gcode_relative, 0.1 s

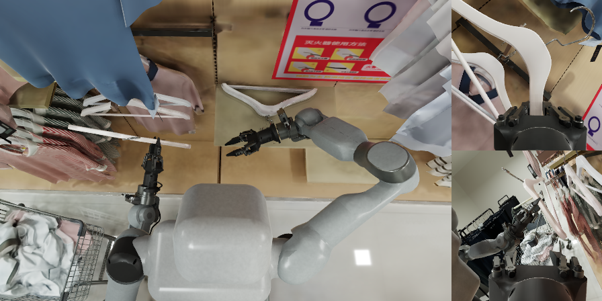R 375 -38 263, -28 93 -26, 84 10 -54, 64. L 399 224 283, 92 -14 37, -35 -73 59, 24. Camera -9 -47 1312, 34 2 -94, 2 -100 -1

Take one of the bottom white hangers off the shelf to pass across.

T1 G91 G1 X0.0 Y0.0 Z0.0 A0.0 B0.0 C0.0 S65.3
T2 G91 G1 X7.7 Y9.9 Z-1.3 A-4.6 B3.4 C0.5 S0.0
